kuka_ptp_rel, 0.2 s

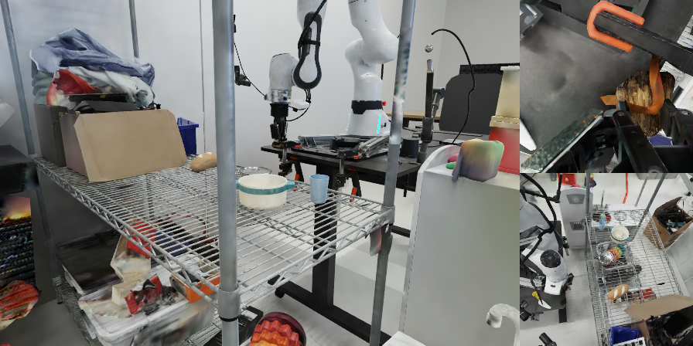R joints -17 17 -5 -157 16 175 23, 341 -168 60, 1 0 -100, 88 48 1, 26. Camera 1252 810 293, -62 -74 -25, -77 64 0

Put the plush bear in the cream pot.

PTP_REL {A1 3.93, A2 -5.27, A3 -5.18, A4 -0.90, A5 -5.08, A6 -4.62, A7 3.69}
GRIP(0.0)
